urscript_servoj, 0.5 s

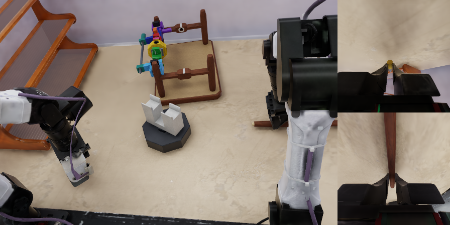R joints 0 108 69 -52 14 88, 326 -310 21, -2 -24 -97, -100 -3 3, 17. L joints -31 74 36 -48 -11 109, 210 253 41, 14 12 -98, -65 76 0, 14. Camera -250 -196 701, 65 21 -73, 14 -98 -16
servoj([-0.0011, 1.8876, 1.2119, -0.9031, 0.2494, 1.5381]) # right
rq_move(205) # right
servoj([-0.5370, 1.2914, 0.6361, -0.8375, -0.1855, 1.9041]) # left
rq_move(215) # left

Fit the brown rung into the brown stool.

servoj([-0.0012, 1.8468, 1.2640, -0.9720, 0.2570, 1.5384]) # right
rq_move(248) # right
servoj([-0.5364, 1.2821, 0.6438, -0.8656, -0.1848, 1.9038]) # left
rq_move(253) # left
